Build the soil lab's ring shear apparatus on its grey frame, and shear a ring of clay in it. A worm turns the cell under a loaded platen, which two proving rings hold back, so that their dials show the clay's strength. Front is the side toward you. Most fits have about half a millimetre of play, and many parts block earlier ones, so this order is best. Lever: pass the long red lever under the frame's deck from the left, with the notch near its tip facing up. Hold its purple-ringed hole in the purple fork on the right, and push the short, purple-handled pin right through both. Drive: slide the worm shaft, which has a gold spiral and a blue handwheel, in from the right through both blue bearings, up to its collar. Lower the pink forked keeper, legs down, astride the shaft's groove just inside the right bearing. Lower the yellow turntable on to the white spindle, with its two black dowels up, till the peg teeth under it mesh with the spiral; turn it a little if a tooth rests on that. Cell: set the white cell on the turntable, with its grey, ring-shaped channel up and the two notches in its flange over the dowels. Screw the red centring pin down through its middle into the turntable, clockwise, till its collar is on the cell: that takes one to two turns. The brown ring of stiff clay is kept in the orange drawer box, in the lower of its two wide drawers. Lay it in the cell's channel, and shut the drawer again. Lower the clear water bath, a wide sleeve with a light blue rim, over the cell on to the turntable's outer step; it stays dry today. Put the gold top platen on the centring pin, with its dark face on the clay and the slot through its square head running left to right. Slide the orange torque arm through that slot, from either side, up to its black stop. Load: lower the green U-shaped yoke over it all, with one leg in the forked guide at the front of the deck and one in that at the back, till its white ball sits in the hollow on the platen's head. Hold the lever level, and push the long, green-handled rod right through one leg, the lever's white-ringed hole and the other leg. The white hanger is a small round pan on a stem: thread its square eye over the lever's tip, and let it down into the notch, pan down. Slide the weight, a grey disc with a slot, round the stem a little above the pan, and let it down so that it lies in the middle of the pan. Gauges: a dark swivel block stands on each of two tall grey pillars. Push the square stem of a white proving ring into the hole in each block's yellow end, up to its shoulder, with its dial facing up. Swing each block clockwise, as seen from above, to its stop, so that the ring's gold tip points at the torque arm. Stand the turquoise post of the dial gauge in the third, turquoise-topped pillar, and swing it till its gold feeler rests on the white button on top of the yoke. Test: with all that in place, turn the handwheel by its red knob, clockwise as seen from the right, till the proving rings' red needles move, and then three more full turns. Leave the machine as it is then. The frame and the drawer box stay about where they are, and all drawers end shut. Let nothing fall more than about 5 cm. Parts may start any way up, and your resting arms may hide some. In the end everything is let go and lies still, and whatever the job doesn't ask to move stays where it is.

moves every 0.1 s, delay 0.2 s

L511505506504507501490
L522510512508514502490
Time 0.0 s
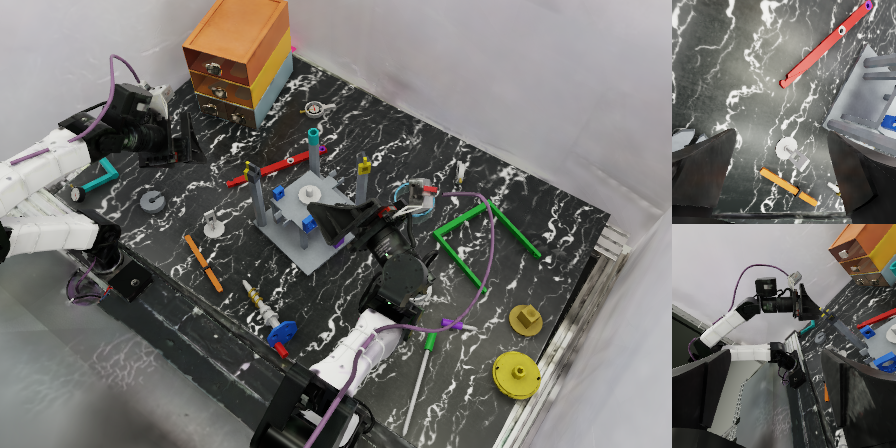C558 R500694382442481579543576549090 L424745443545572553589459480091

L541518521516527504473
L556523529523537504480
L568524534531543503466
L574519537538546500480
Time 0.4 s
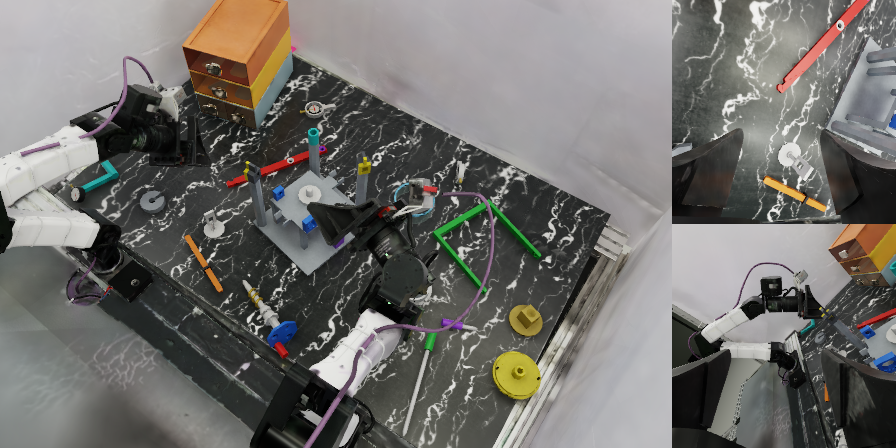C558 R500694382442481579543576549090 L429750445548572549587463468069

L572509536541544496486
L568502535541540493500
L556496529536532492500
L546492523531526492500
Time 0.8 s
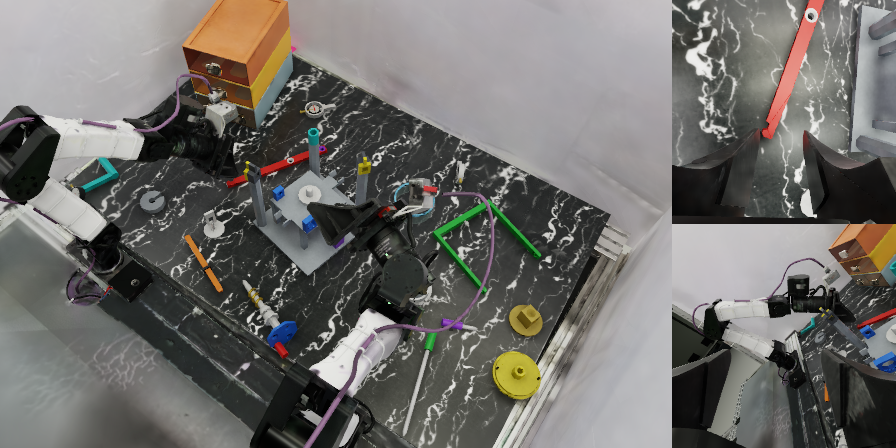C558 R500694382442481579543576549090 L446764452562567540568479430043

L532485516524518493500
L522482511517512493500
L515482508512508494500
L512485505509506495500
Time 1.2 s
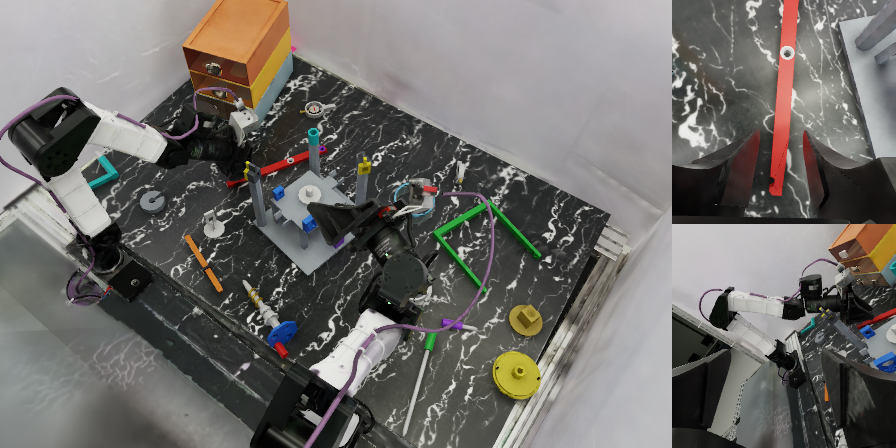C558 R500694382442481579543576549090 L456768457572557539551494414043

L510488504507504496500
L509490503506504497500
L507492502504503497500
L505495501502502498500
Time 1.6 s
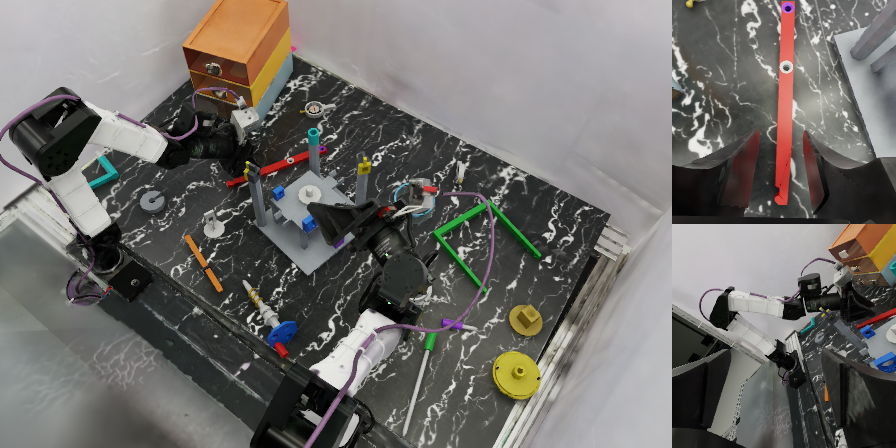C558 R500694382442481579543576549090 L458765459575553539547498412043

L503497500
L502499500
hold
hold
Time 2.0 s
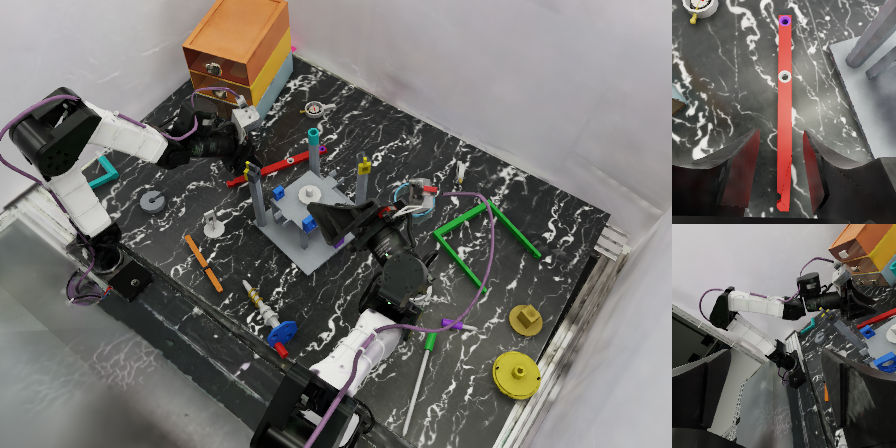C558 R500694382442481579543576549090 L459764459577550539545500411043

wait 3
L504508502500500500506
L508516503500500500506
L511523504500500500506
L512523506
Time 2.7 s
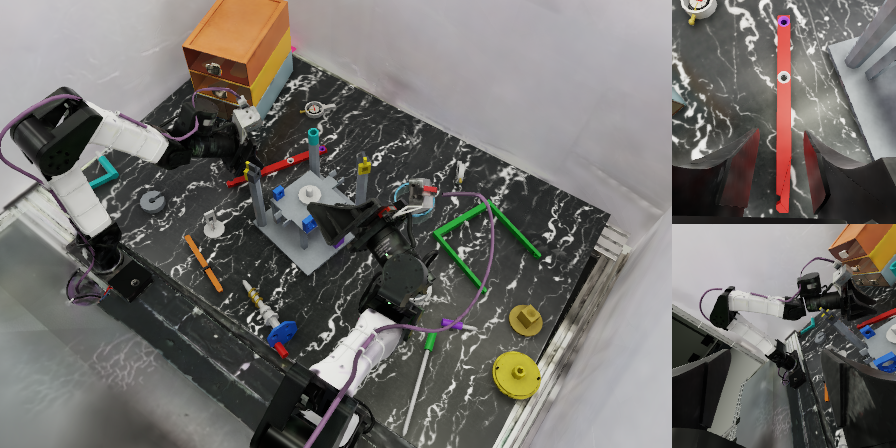C558 R500694382442481579543576549090 L460765459577551539545500411046

L512516508502498498500
L512510511503498497500
L510505511504497497500
L508503510503497497500
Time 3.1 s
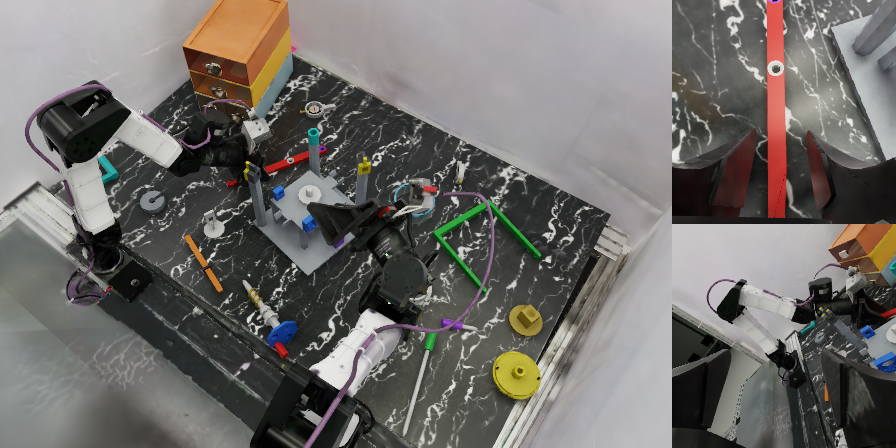C558 R500694382442481579543576549090 L462774459576554536543499410049

L504501507502497498500
L501501504
L499501503
L498501502
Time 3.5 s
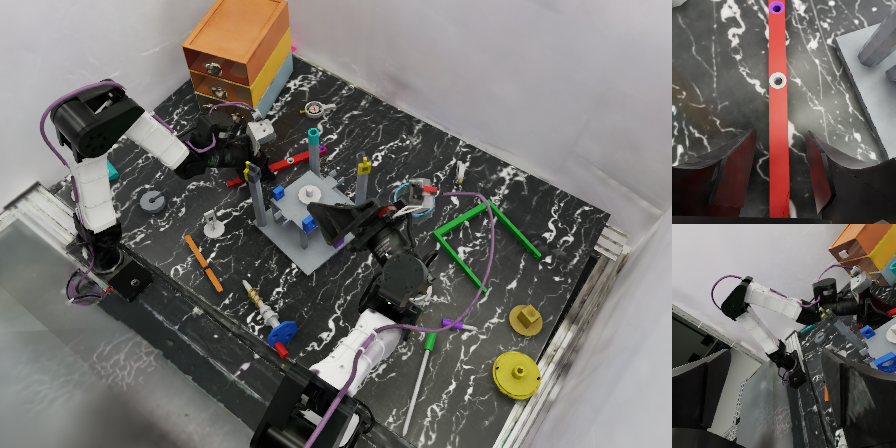C558 R500694382442481579543576549090 L465776461578550537543501410049

L498501502
L498501502
L499501501499498500460
L499501500499499500460
L499502499500500500461
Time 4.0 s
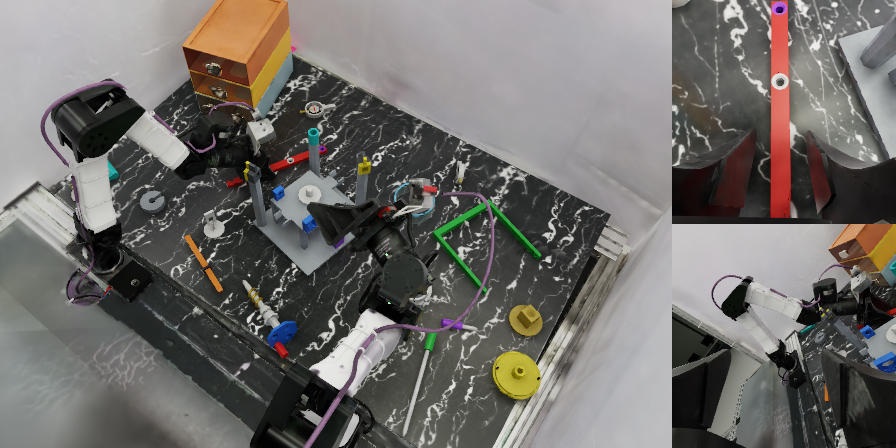C558 R500694382442481579543576549090 L465775461577550539544501410044

L499502499500500501483
L499502499500500501483
L499501499500500501483
L499493498
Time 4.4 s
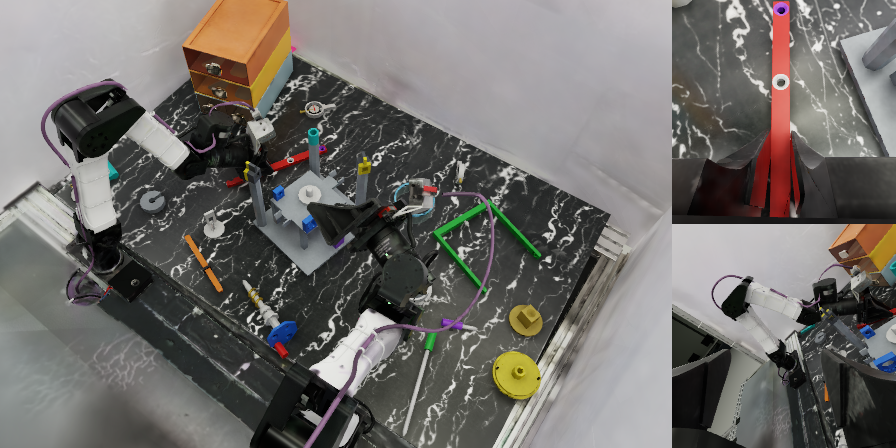C558 R500694382442481579543576549090 L465775461577550539545500411018

L499484498
L499478498
L499472499
L500475501
L502480502
L501487501
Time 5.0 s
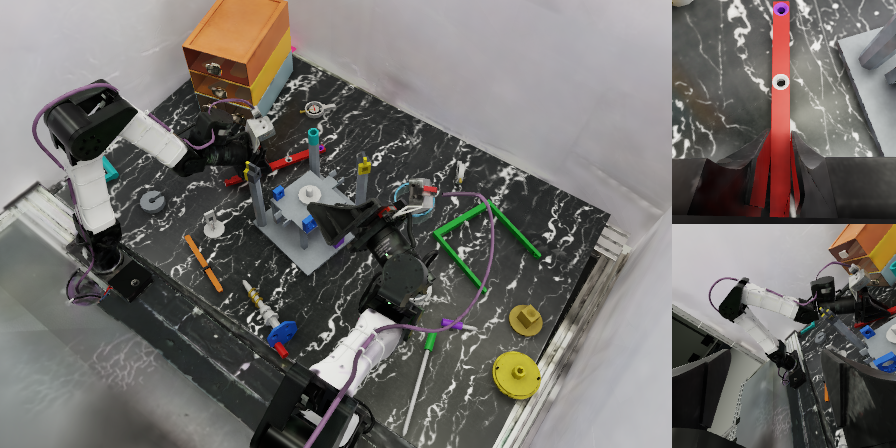C558 R500694382442481579543576549090 L464773461576552539546500411018

L500489501
L501488501
L502487502
L503487503502501498490
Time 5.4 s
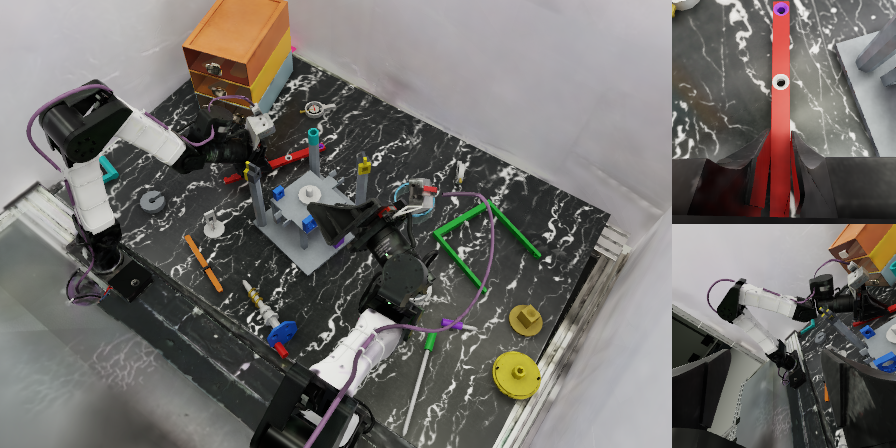C558 R500694382442481579543576549090 L464772461576553539546500411018

L503488503502501498490
L502493502
hold
L499502499
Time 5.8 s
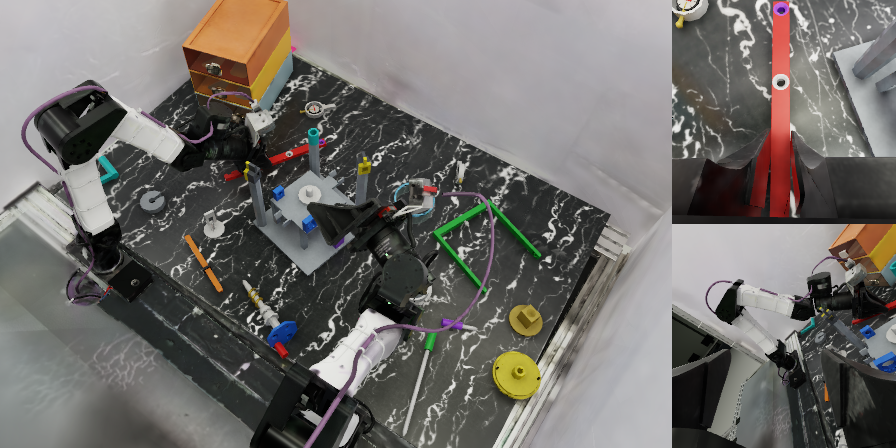C558 R500694382442481579543576549090 L465769461576551539546501411018

L499502499
hold
hold
hold
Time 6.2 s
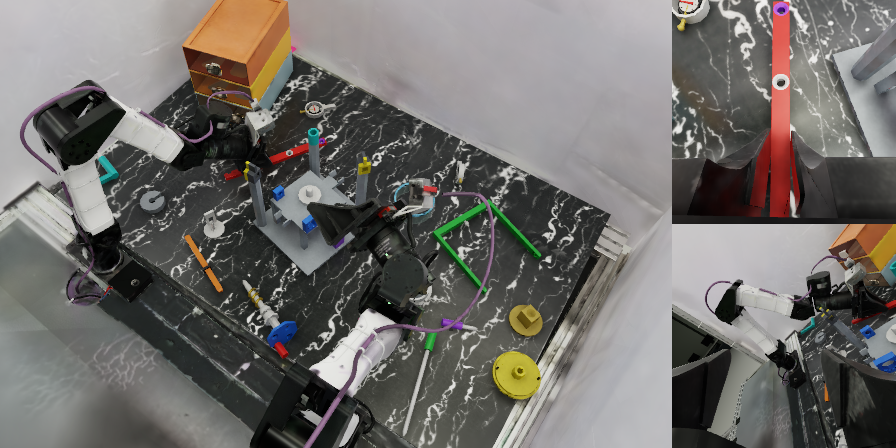C558 R500694382442481579543576549090 L465768461577551539545501411018

hold
hold
hold
L499489499503499500490
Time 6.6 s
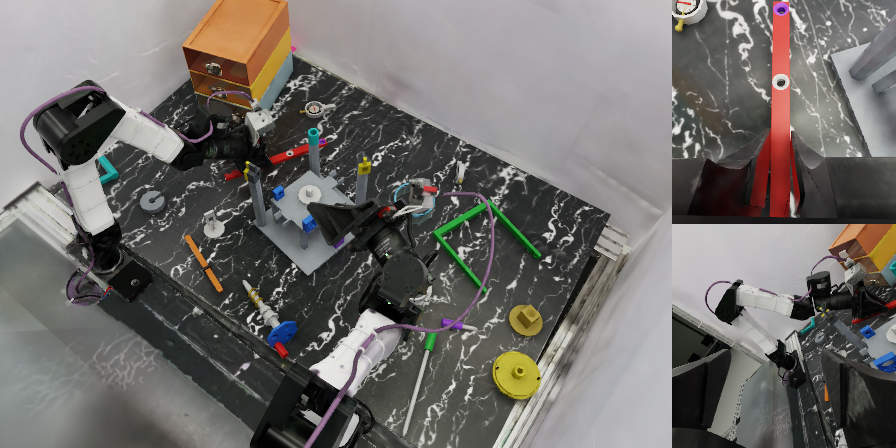C558 R500694382442481579543576549090 L465768461577551539545500411018

L498476498507498499490
L496454496512496498490
L493437493517495498490
L488430487519494498490
L482432484519492498490
L476439481518490498490
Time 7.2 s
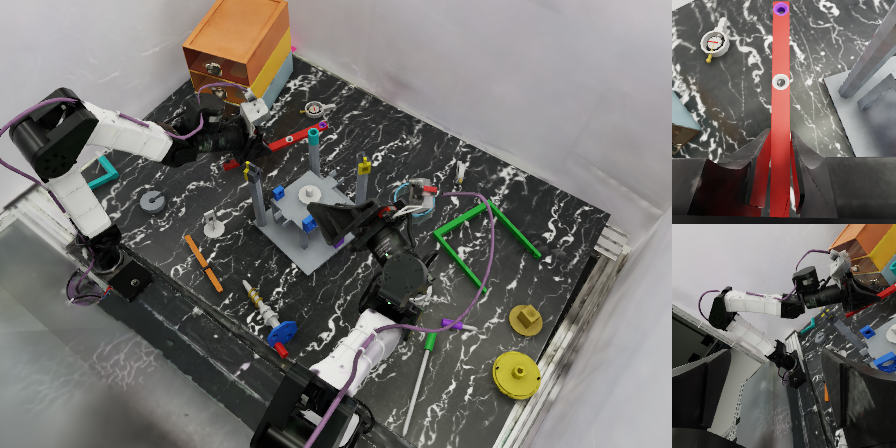C558 R500694382442481579543576549090 L466752460579541545546509411018

L473445479517489497490
L476452476516490494490
L480455476515491491490
L489463475514494488490
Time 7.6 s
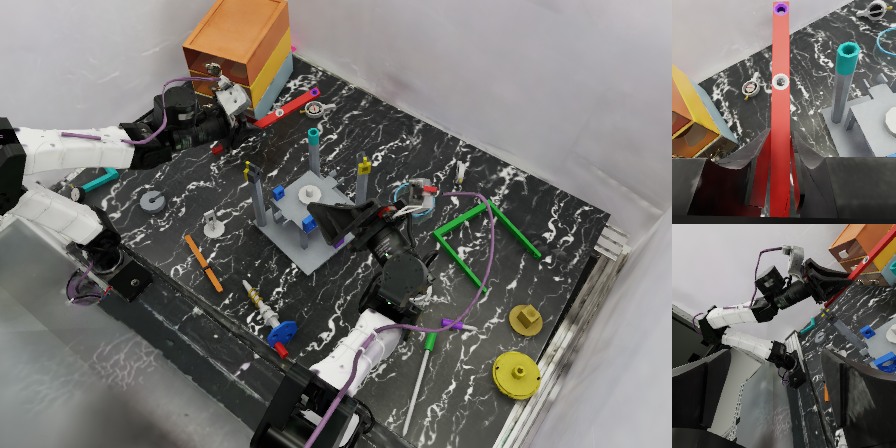C558 R500694382442481579543576549090 L462725452581521555551522417018

L497467475512496485490
L503468470513497481490
L506465466513499478490
L502462463514498478490
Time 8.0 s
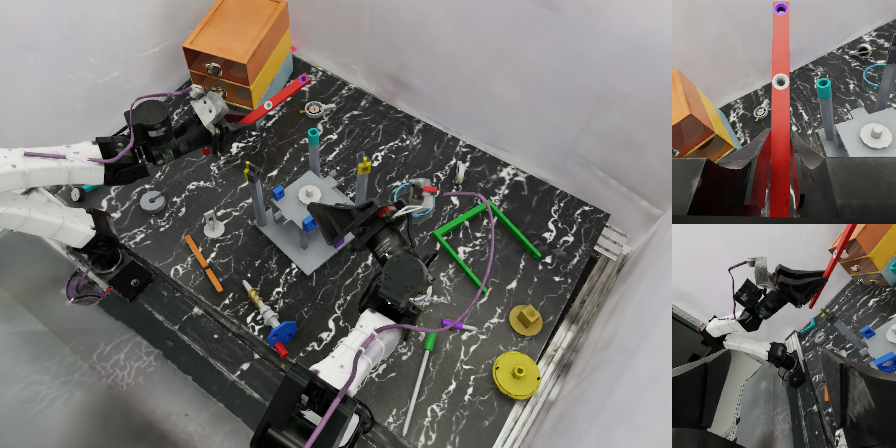C558 R500694382442481579543576549090 L461712441583502556553527420018

L496458465514496479490
L496461471512494483490
L499467475511493487490
L511479476509495491490
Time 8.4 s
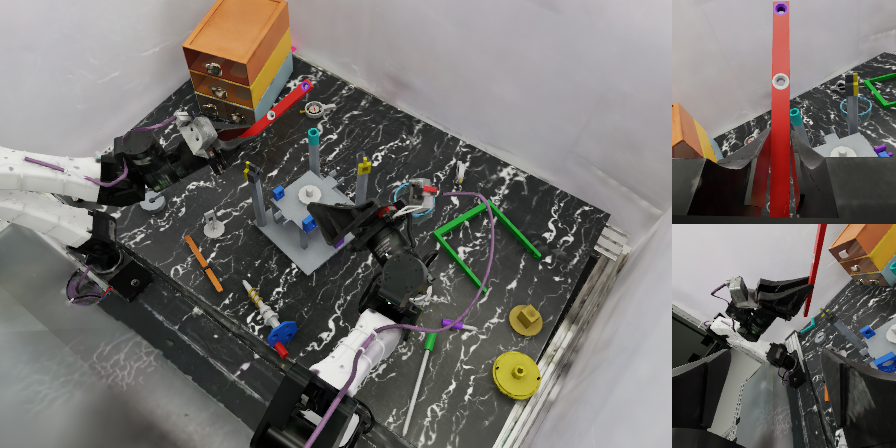C558 R500694382442481579543576549090 L464703426585481549553528420018

L524489474508497495490
L538498468507501497490
L546499463507504496490
R505508505504500494462 L543499464506506494490
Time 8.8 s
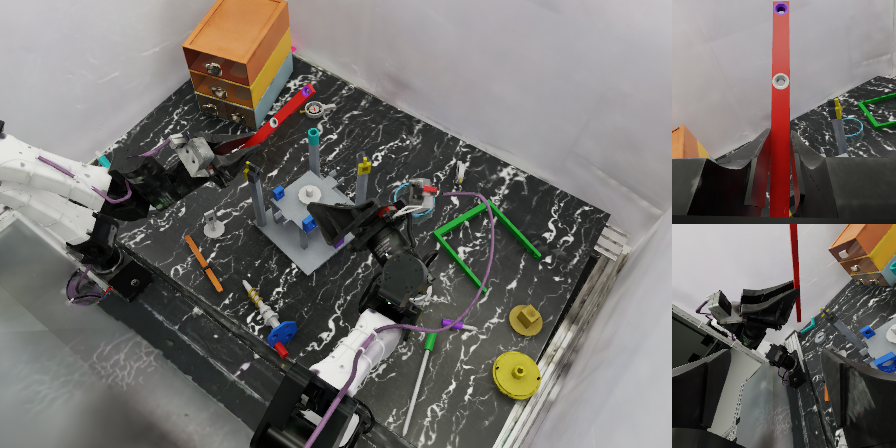C558 R500694382442481579543576549090 L469699416584472546553533422018

R510516510508500488462 L539501467505506493490
R513521514512500483460 L528501475503505493490
R513521514515500480482 L522499479502504493490
R506511513515500481486 L512495487501503493490
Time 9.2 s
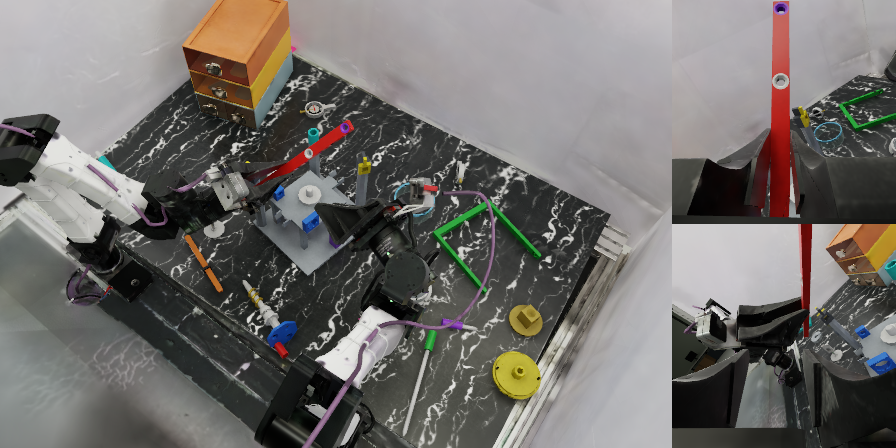C558 R501697384441482579545574550052 L483704405588471538547540421018

R500502513515500483500 L506492492500502494490
R492493515512500487500 L502493496500501495490
R488487519510500490500 L502494497499501496490
R490485517508501493500 L502496497499501497490
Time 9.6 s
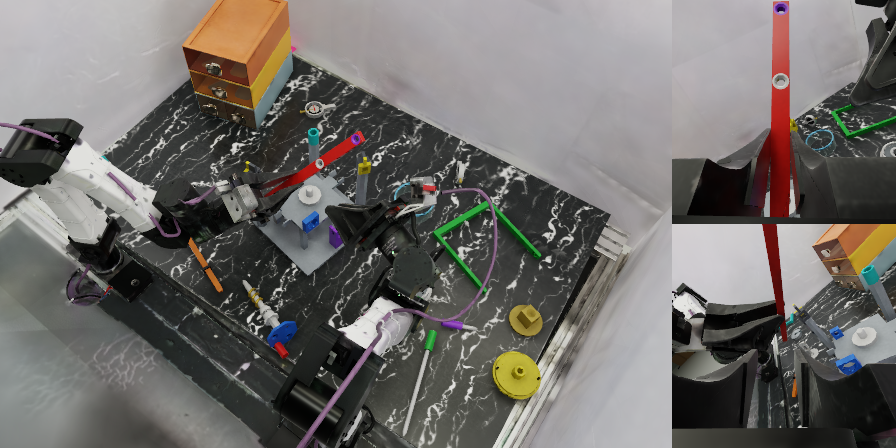C558 R504704388439484577553565555037 L487704401588467535546539420018

R498487514506503496500 L503498497
R504490510504504498500 L503499497
R505490507504504498500 L503501497
R504489506504503499500 L502502498
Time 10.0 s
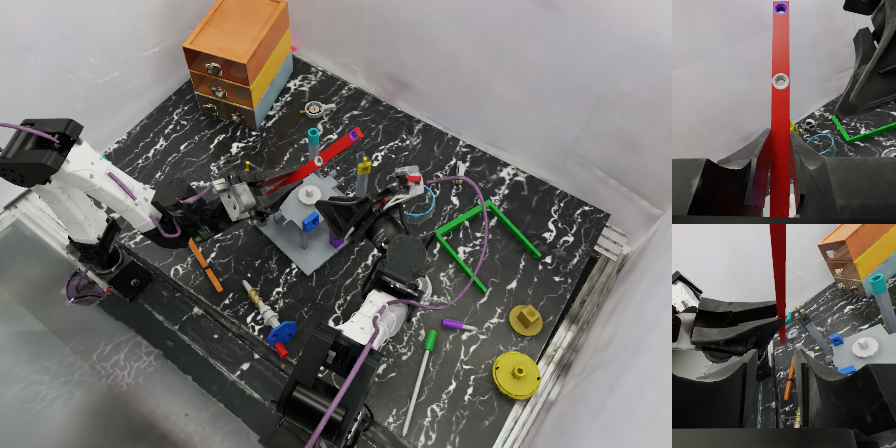C558 R499703391436484575555559559037 L487703401587465535547538420018

R504489506504503499500
R503489505504503499500
R502492504503502499500
R501497502
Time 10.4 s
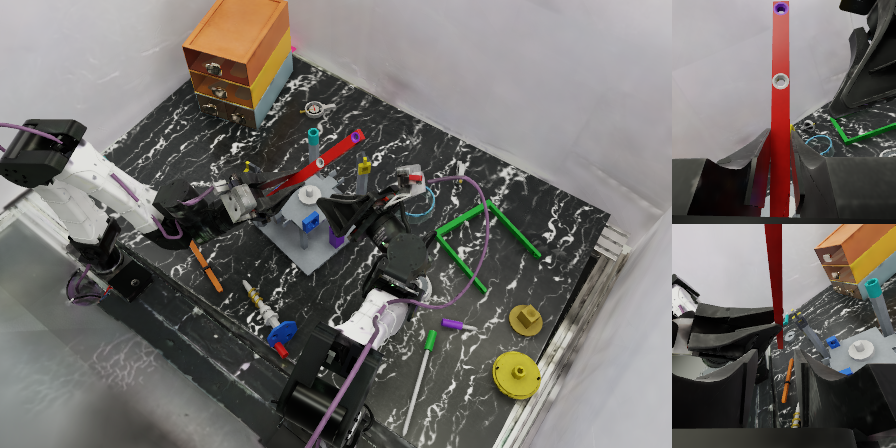C558 R500702392437484576556558559037 L488703400587465534547538420018

hold
hold
hold
R493498507
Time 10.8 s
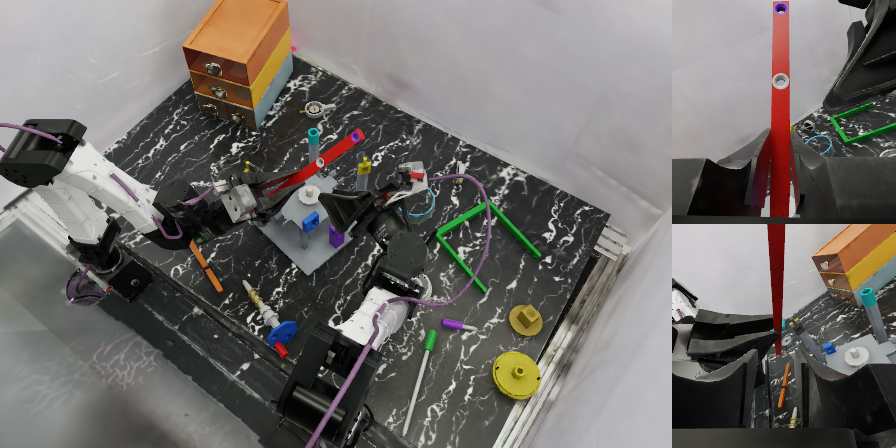C558 R501700393438482577558556559037 L488703400587465534547538420018

R488496515499498500500
R489497514
R491498517
R494502516
R493501516
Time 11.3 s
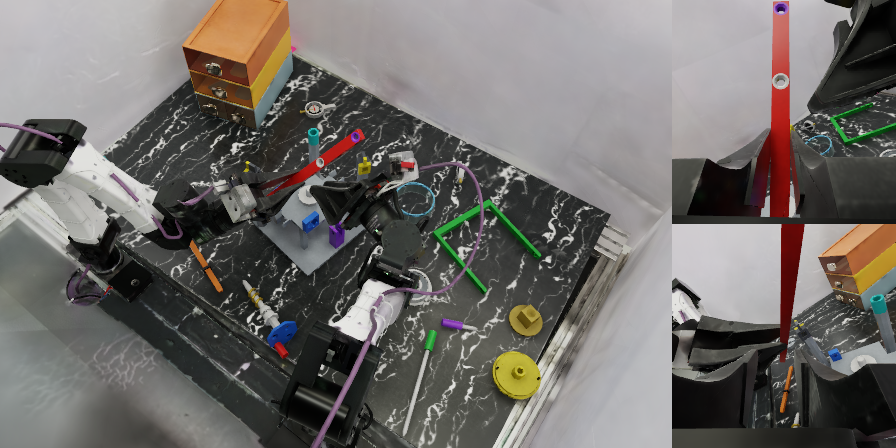C558 R497698396436482575556555561037 L488703400587465534547538420018

R493500515
R496500512
R497500511
R497501509
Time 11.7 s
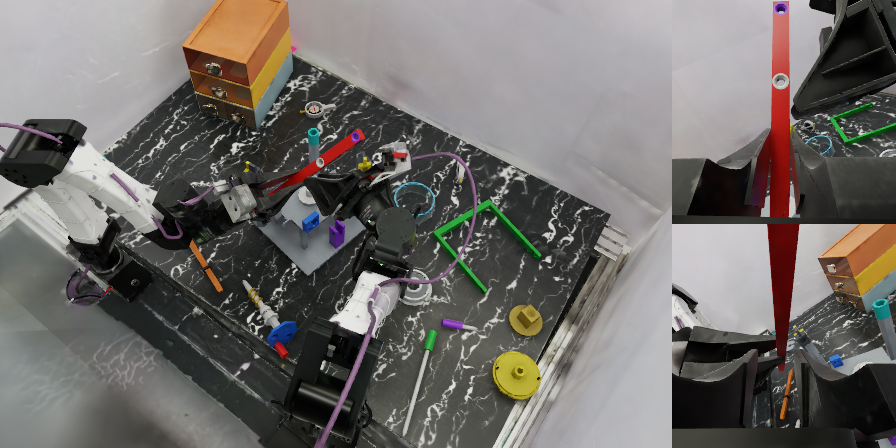C558 R494698400436483575556556561037 L488703400587465534547538420018

R497500508
R496500508
R496500508
R497500506
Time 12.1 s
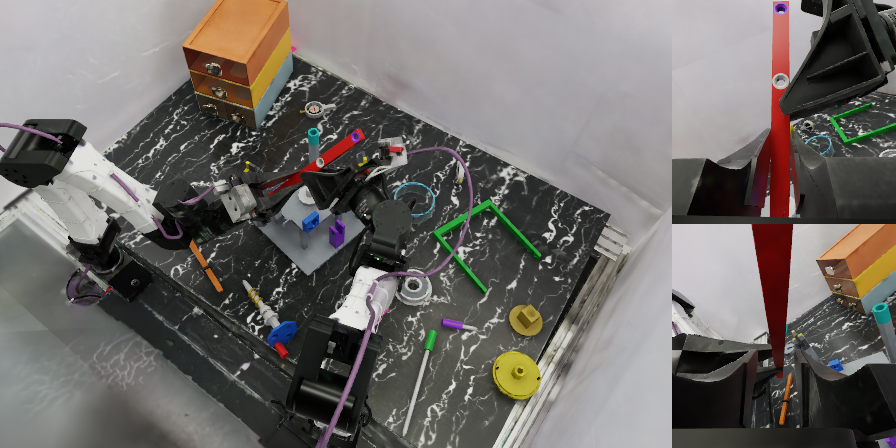C558 R493698402437483576557557560037 L488703400587465534547537420018

R499501504
R501502502
hold
hold
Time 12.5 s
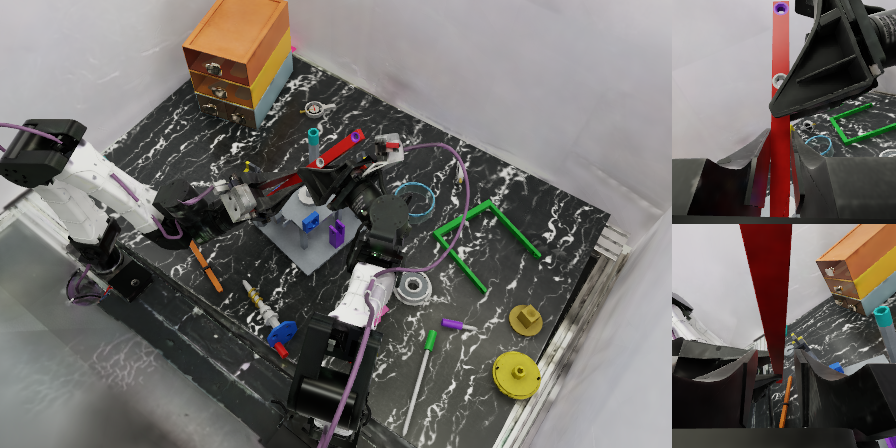C558 R492698404437483576557557560037 L488703400587465534547537420018

hold
R500500500501499500464
R500499499501499500464
R500499499501499500476
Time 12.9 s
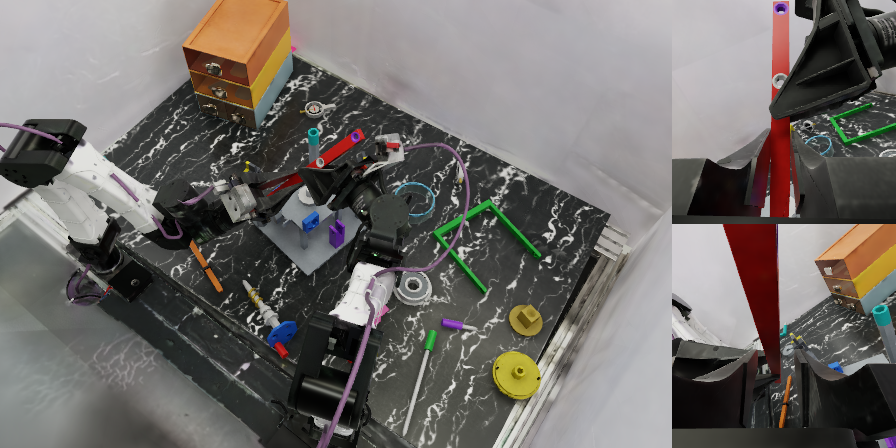C558 R492698404437483576557557559031 L488703400587465534547537420018

R501499500501500500492 L499498499
R500499500501500500492
R500498499501500500492 L500498499
hold
L499498499
L499498499
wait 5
L500499499500500500517
L500499499500500500517
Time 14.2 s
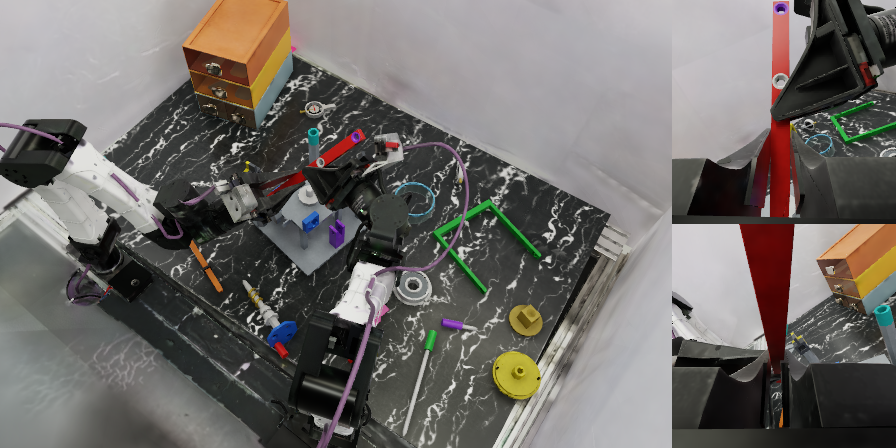C558 R492698404437483575556557560010 L488703401587465535547538420018

L500499499500500500516
hold
R500503500 L499501503
R500503500 L499501503
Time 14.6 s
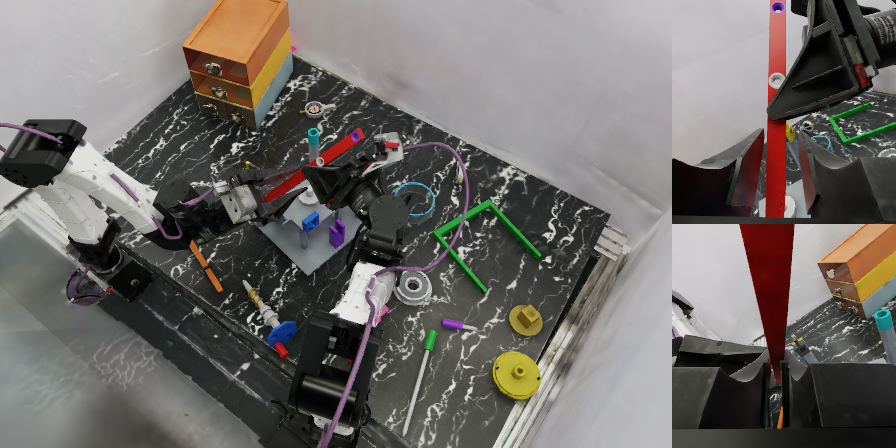C558 R492697404436482575557555561010 L488703400587465533546538420034

R500503500 L499501503
R500503500 L490504499
R500503500 L483507496
R500503500 L483508496
R500503500 L480512497
R500502500 L482514499501497501500
L481516499501497502500
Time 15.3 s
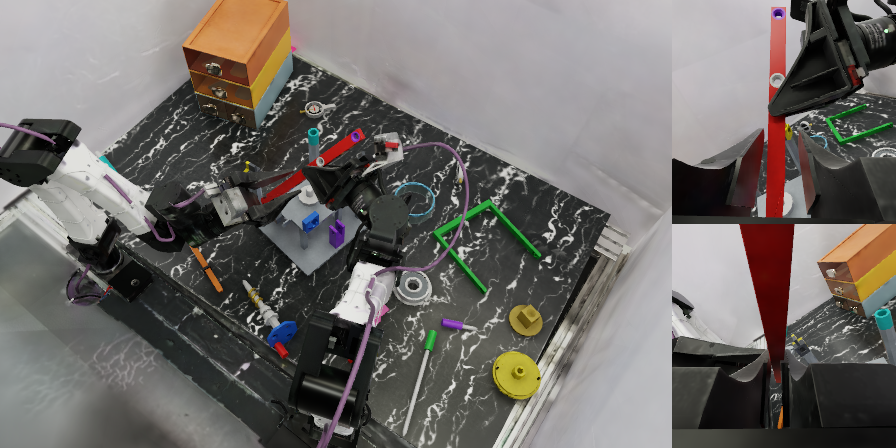C558 R492697404436482575557556561010 L485702398587464533545536419034

L483513499502497502500
L486510501502497502500
L487508502502497501500
L487510502502497502500
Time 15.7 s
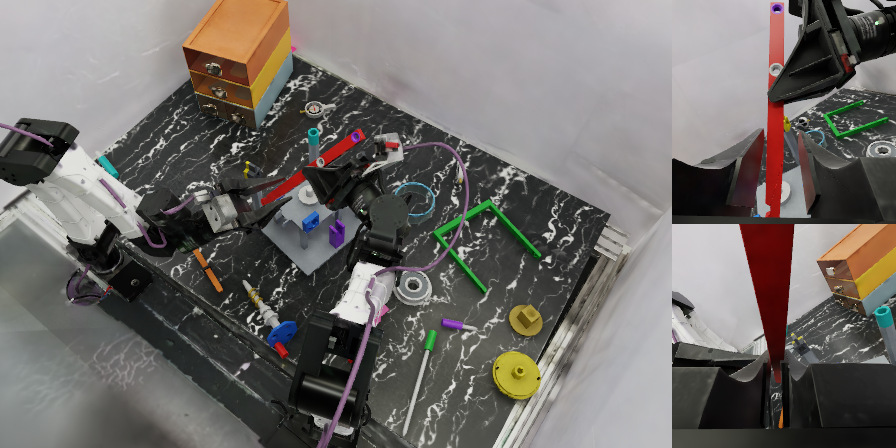C558 R492698404436483575556556560010 L481705396587464533545536418034

L487512501502497503500
L487512501502497503500
L489511501502497502500
L492511503502497503500
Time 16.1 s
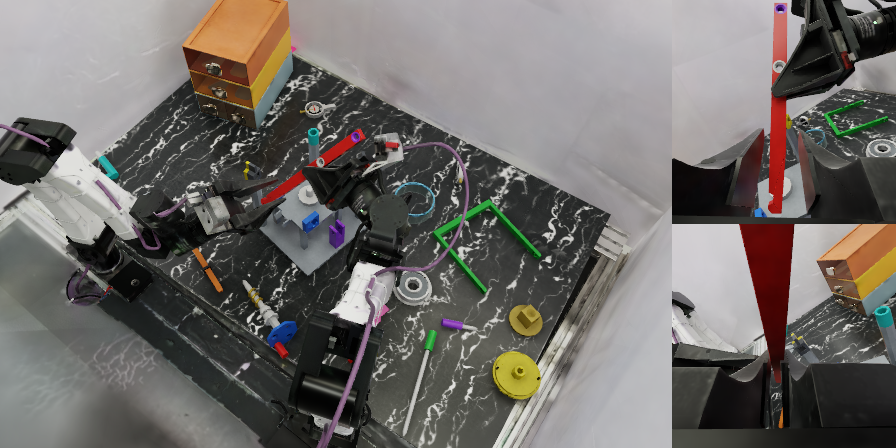C558 R492698404436483575556556560010 L478705395587463533546535418034

L495511503502497503500
L496510504502498503500
L496510503502498503500
L496511503502498503500
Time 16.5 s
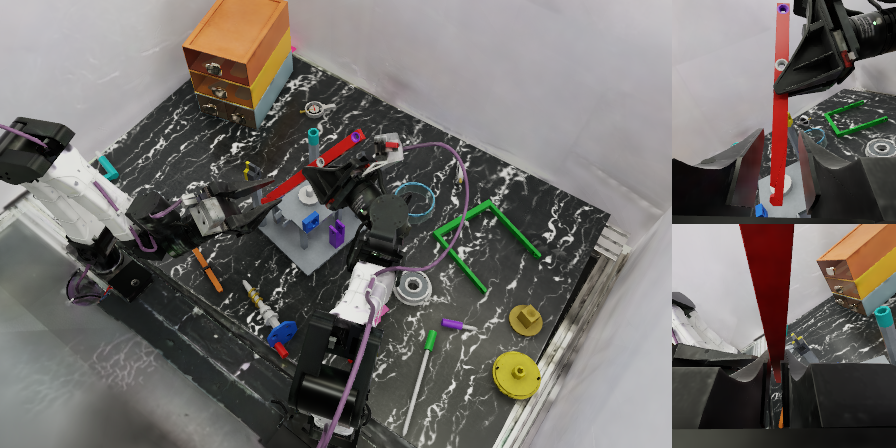C558 R492698404436483575556556560010 L477705395587463534546535418034

L497509503502498503500
L499505502502499502500
L500502500
hold
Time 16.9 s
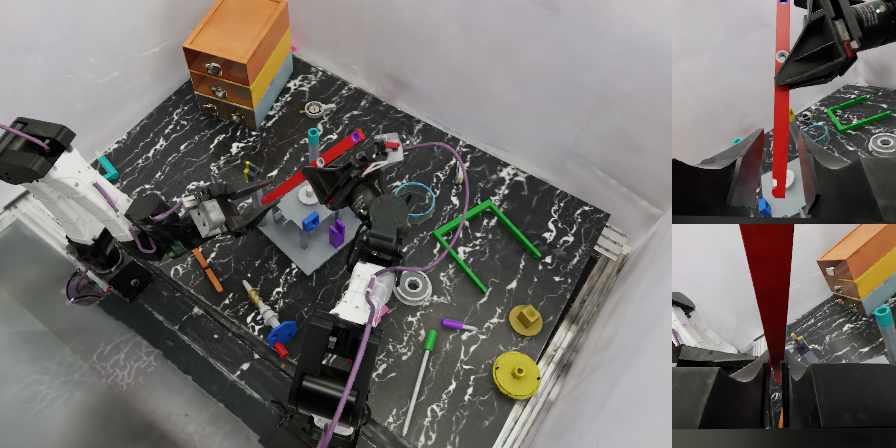C558 R492698404436483575556556560010 L476707396587464534547537420034

hold
hold
hold
R498498498504502495492 L501503504494501502500
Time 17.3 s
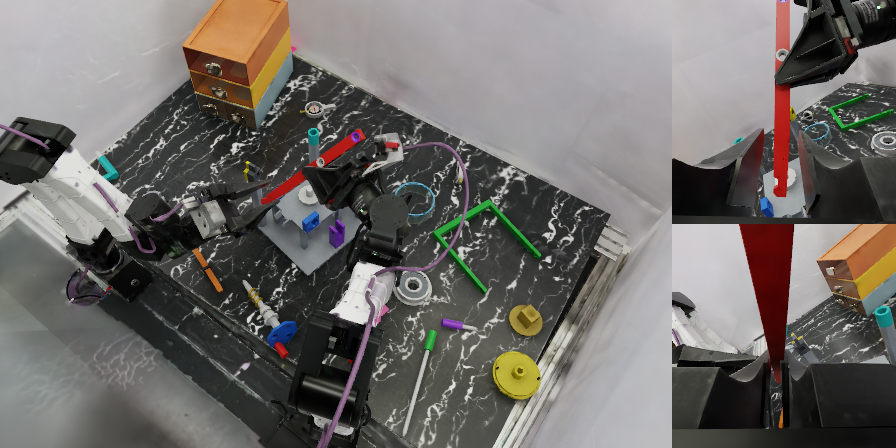C558 R492698404437483575556556560010 L476707396587465534547538420034

R495497495508505489492 L501505509489503504500
R492495492515509479492 L501509516479506507500
R489494489520512471492 L501513520471508509500
R489496489524514463492 L502520519464512514500
R491501490524516459492 L505528512459516518500
R495506492523517456492 L506532503455519524500
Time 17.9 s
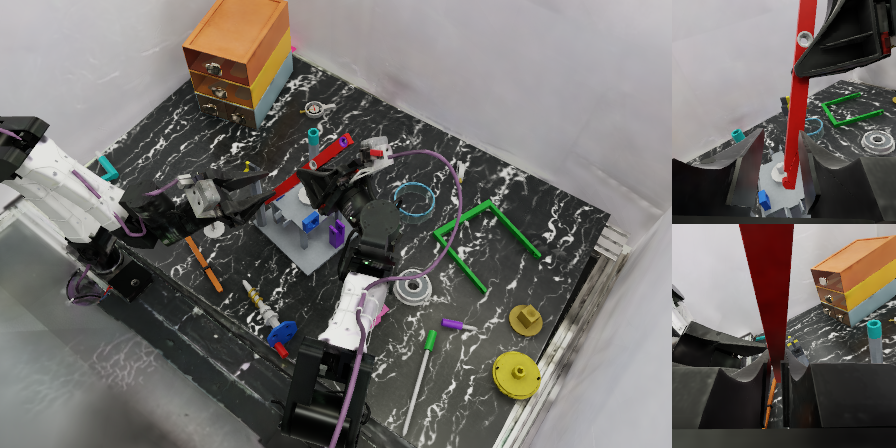C558 R488694400439482577568537563010 L474706401589472537544525414034

R497510494521517455492 L504537496453521529500
R500512496518516458492 L501540489452522535500
R502513497515514462492 L496542485452522539500
R504514499510511469492 L492540483452521542500
